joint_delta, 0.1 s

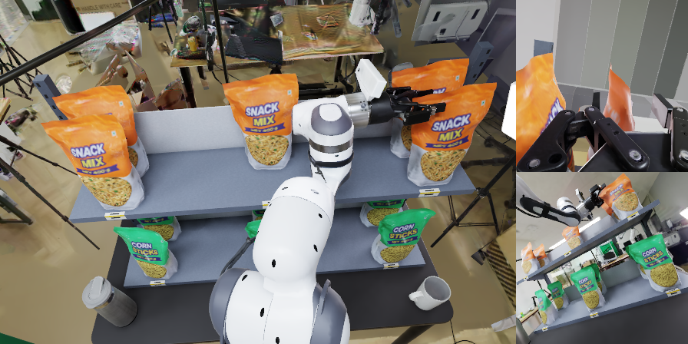R joints 25 11 -44 -91 -91 114 -89, 612 -380 705, 9 -99 9, -98 -8 16, 62. Camera -7 -1 1182, 64 6 -77, 4 -100 -5

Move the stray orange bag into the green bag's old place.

R545449520451465449509526
